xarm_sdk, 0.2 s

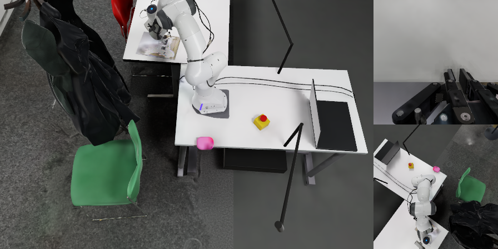R 334 -606 15, -6 -34 -94, -99 15 1, 15. Camera 47 970 1611, 3 -45 -89, -100 -6 0
arm.set_servo_cartesian([333.7, -606.5, 14.6, 179.5, -20.2, -98.2])
arm.set_gripper_position(141)

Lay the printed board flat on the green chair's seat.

arm.set_servo_cartesian([335.2, -582.0, 3.4, 179.8, -19.8, -98.1])
arm.set_gripper_position(135)
